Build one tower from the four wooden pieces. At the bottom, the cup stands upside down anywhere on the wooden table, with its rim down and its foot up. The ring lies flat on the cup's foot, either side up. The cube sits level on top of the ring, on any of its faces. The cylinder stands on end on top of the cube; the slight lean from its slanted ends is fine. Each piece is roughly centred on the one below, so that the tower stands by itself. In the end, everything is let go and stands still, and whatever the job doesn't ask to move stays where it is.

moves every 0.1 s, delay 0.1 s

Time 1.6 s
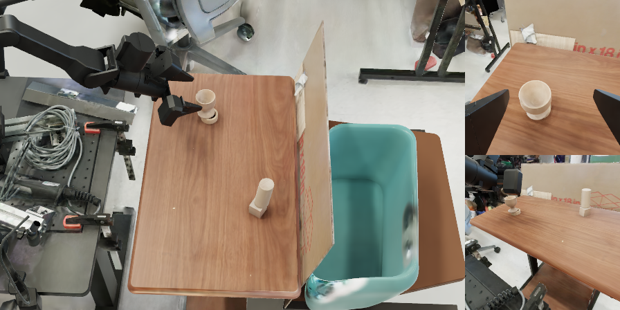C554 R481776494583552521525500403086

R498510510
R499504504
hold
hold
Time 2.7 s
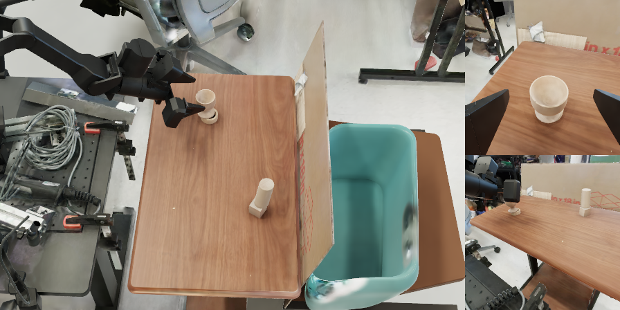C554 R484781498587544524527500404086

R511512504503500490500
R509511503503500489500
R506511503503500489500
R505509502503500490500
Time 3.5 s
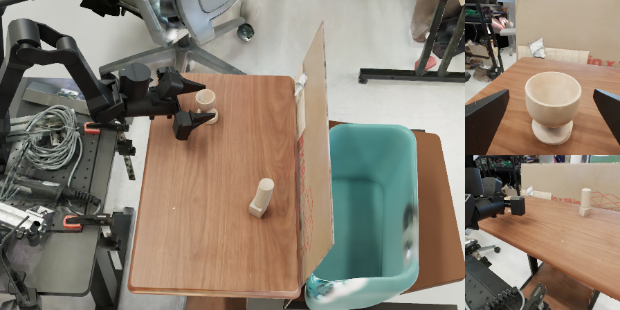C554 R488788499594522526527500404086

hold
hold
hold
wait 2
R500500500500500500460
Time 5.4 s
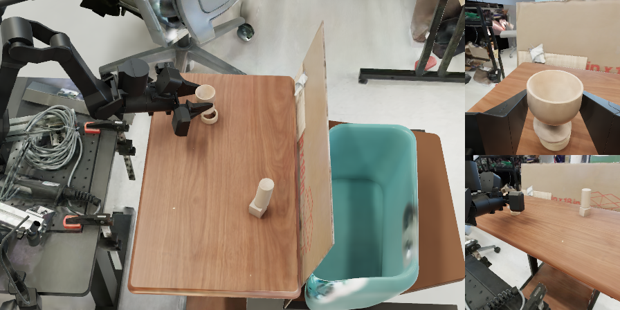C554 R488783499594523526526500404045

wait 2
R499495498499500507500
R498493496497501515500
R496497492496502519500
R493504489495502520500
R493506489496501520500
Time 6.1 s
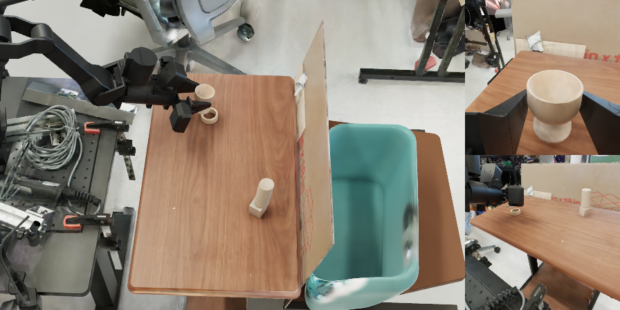C554 R486783496585548522524501403045

R493506489496501520500
R493506490496501519500
R492507489496502519500
R492508489496502520500
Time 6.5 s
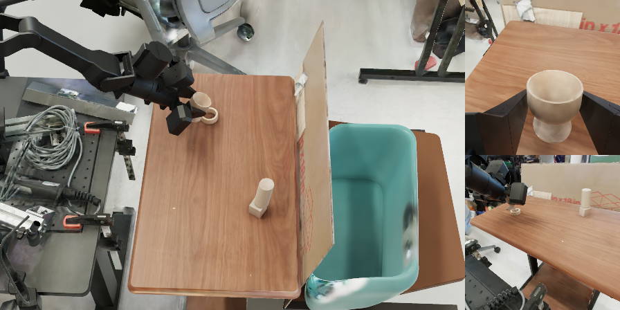C554 R482785491570570517521502402045

R492507489496501520500
R492507489496501519500
R492507489496501519500
R492507489496501519500
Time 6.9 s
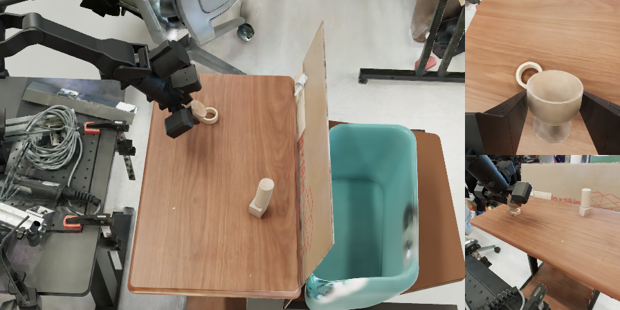C554 R479788487549587511519503402045

R491507488496502520500
R492507489496502519500
R492506490496501518500
R495505493497500512500
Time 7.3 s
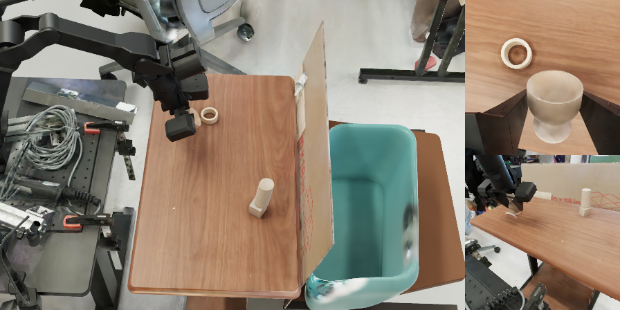C554 R476790483526596506516502401045

R495504494498501511500
R495505493497501512500
R495504493497501513500
R494506494497501512500
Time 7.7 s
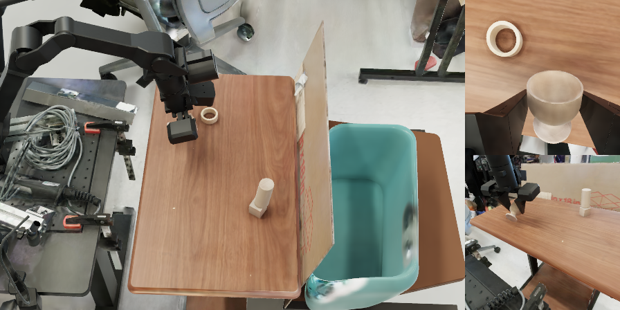C554 R474791480510599503515501401045

R496506495498501510500
R496505496498501510500
R497504496498500509500
R498503497499500506500
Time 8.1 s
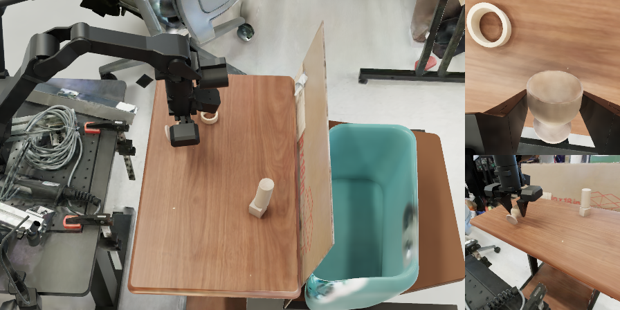C554 R473793479497600500514500401045

R498504498499500505500
R499504499499501505500
R498505499499501506500
R498505499499500506500
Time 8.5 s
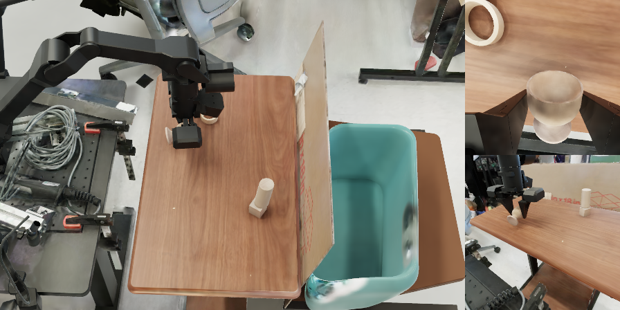C554 R472794478490600499513500401045

R499505499499500506500
R499504500499500504500
R499504500
R500505499
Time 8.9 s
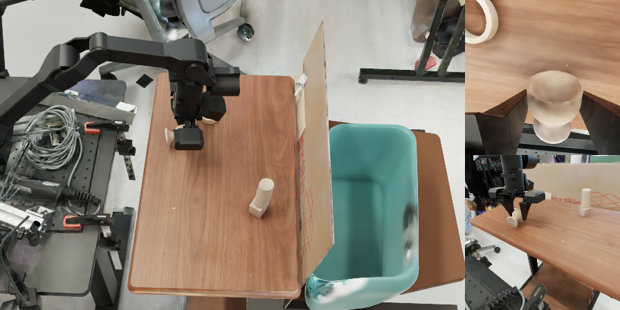C554 R472796478486599498513500401045

R500505500
R500503500500500501518
R500501500500500501519
R500500500500500500512
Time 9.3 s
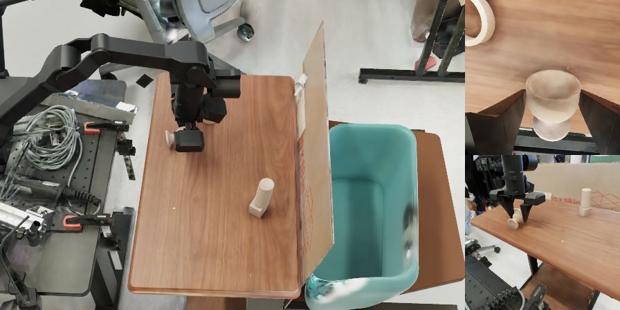C554 R473796478486599498513500401067

hold
R500501500501500493500
R502501500502500485500
R502500501503500481500
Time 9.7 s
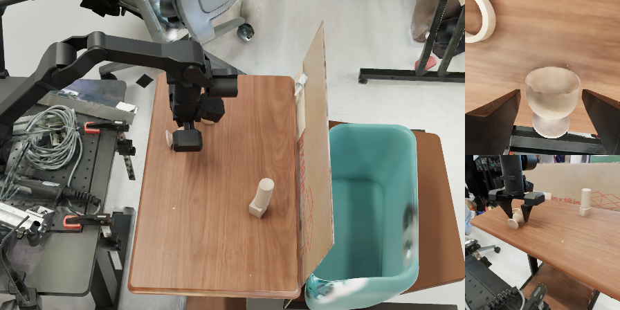C554 R472797478498600500513500401063

R503500501503500480500
R502499500502500480500
R502500500502500481500
R502499500503500481500
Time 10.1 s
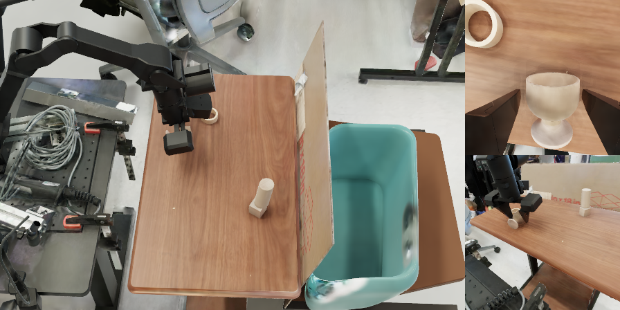C554 R473797478522598502513499401063

R502499500503500481500
R502499501503500481500
R502499500502500481500
R501498500502500481500
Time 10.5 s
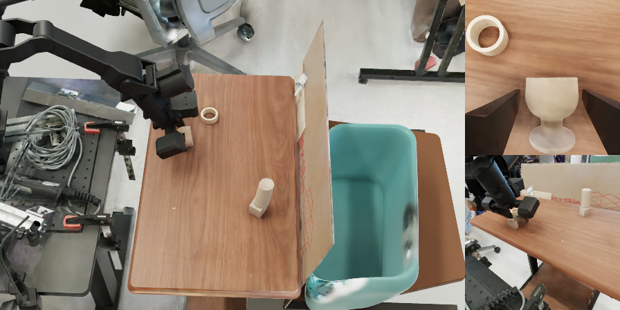C554 R474797478546588505513500401063

R501499499503500481500
R501499500503500481500
R501498500503500480500
R500499500503500481500
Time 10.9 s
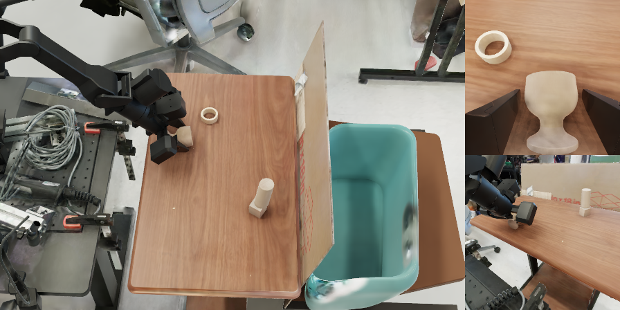C554 R474797478571570509513500401063

R500499501502500481500
R501498500502500481500
R500499500502500481500
R500498500503500481500
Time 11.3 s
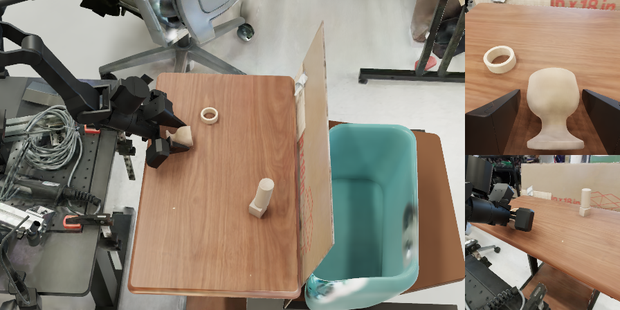C554 R475796478587549511513500401063

R499498500503500481500
R499499500503500481500
R499499500503500481500
R499499500501500489500
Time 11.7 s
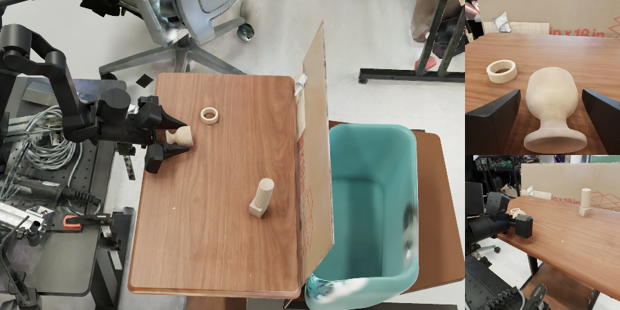C554 R475796478596527512512500401063

R499499500500500496500
hold
hold
hold
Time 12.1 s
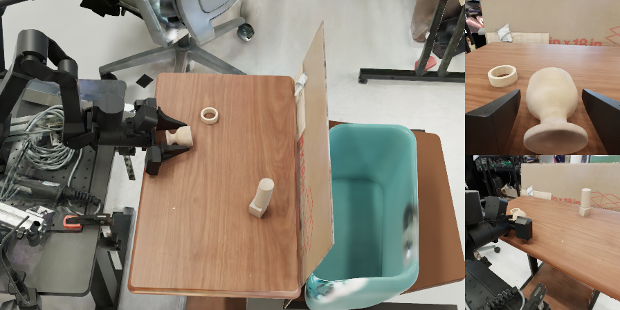C554 R475795478596523512512500401063

hold
hold
R500500500500500500476
R500499500500500500476
R500499500500500500489
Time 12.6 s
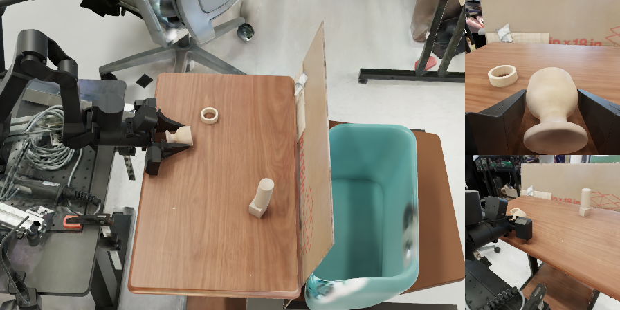C554 R475795478596524512512500401045

R500499500500500500495
R500497500500500500495
R500494500500500500495
R500492501500500500505
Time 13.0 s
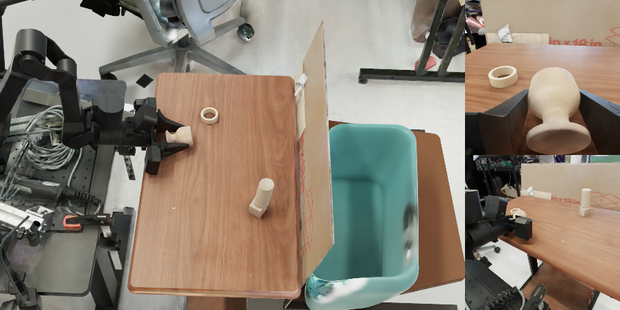C554 R475794478596523512512500401045

R500493500
R500496500
hold
hold
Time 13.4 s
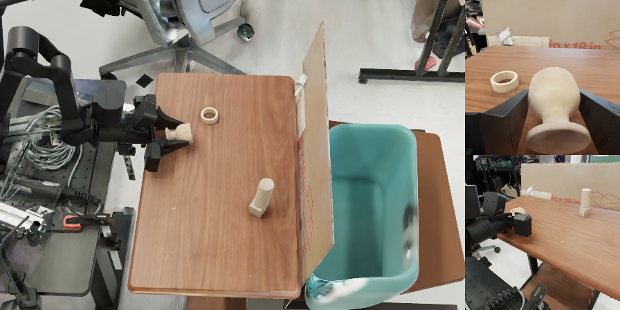C554 R475793478596524512512500401045

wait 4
R499500498498499507500
R497501496496498515500
R496502495495498520500
R495503495495498520500
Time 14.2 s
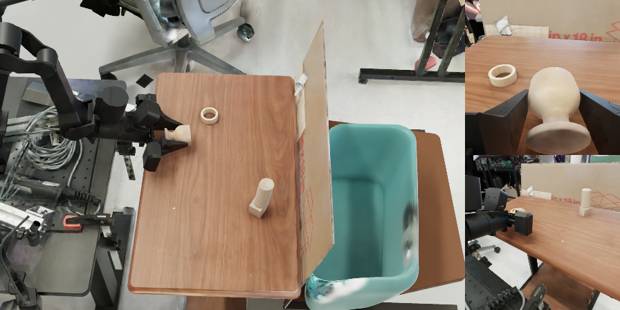C554 R474793476589543512515498401045

R496501495495498519500
R495502495495497519500
R495501494495497519500
R495501495494498519500
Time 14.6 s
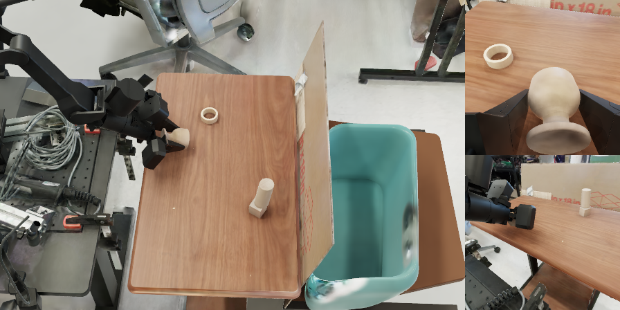C554 R471794474574566512519496402045

R495501495494498519500
R495500495495498519500
R495500494495498519500
R494501495495497520500
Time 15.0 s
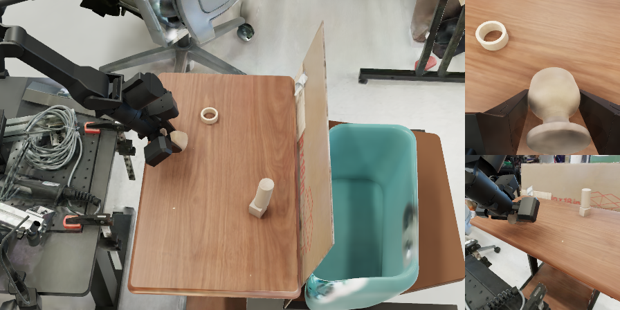C554 R469794472554584508523495403045

R494502494495497520500
R494501494495498519500
R494501494494498519500
R494501494494498519500
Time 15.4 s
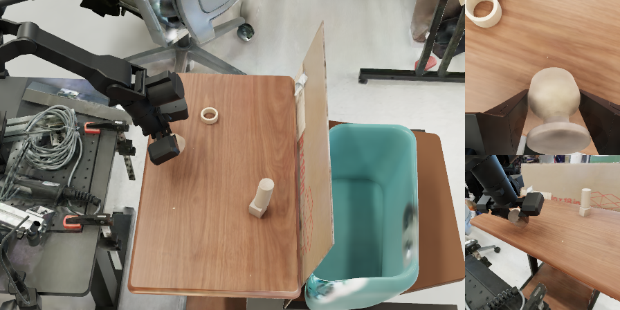C554 R467794470529596503528495404045

R494502494495498520500
R493502495495498520500
R494501494495498519500
R494502495495498519500
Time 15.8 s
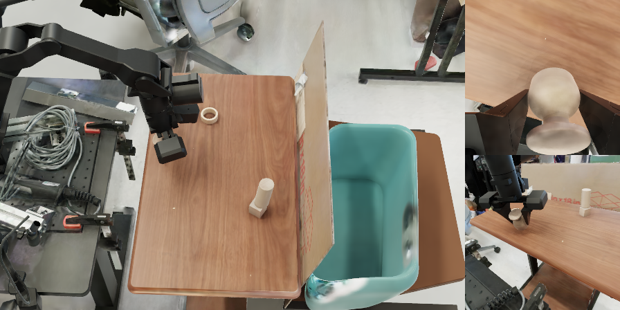C554 R465794468505600498532496405045

R495503495495498519500
R494504496495497520500
R496506497495498518500
R497506498495498517500
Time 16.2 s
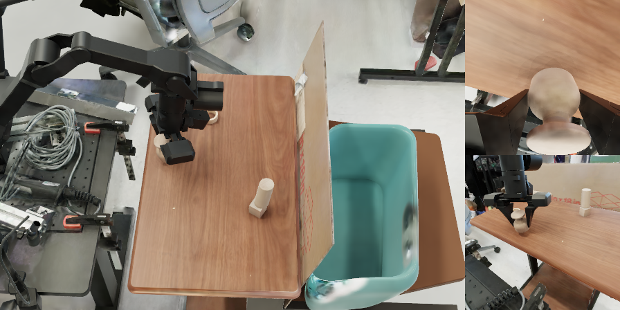C554 R463795466479597491536499407045

R498507499497499510500
R500507500
R500505500
R500502500
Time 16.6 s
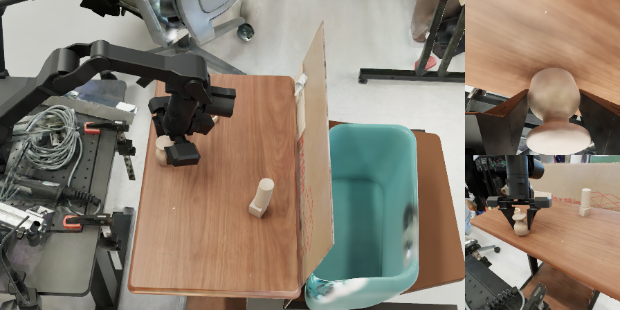C554 R463797466472595488537500407045

R499501500500500500521
R500501500500500500521
R500500500500500500513
hold
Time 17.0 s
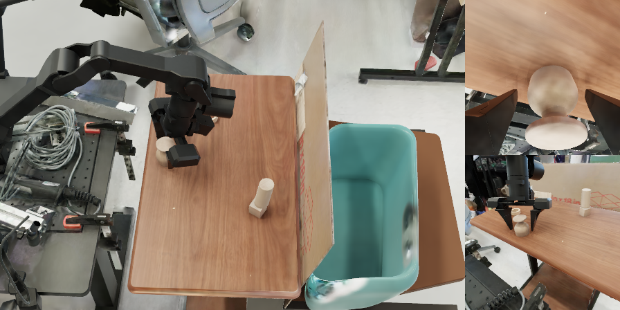C554 R463797466472595488537500407065

R500495500503500493500
R501491501506500487500
R503488500507500483500
R502487501507499484500
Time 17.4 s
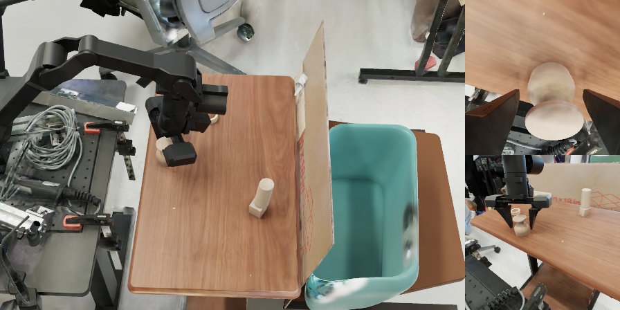C554 R463794466488599495537500407065

R501487501506499484500
R502487501506500483500
R502487501507500483500
R502487501507500484500
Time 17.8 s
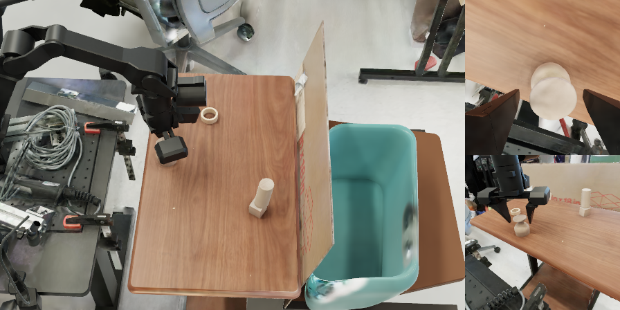C554 R463789466511599504536500407065

R501486500507499484500
R502486500506499483500
R501486501506499483500
R501486501507500484500
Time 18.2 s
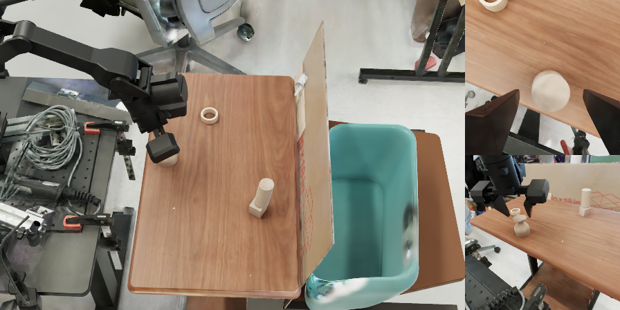C554 R464784467533593512537499407065

R501492501504500490500
R500498500501500497500
hold
hold
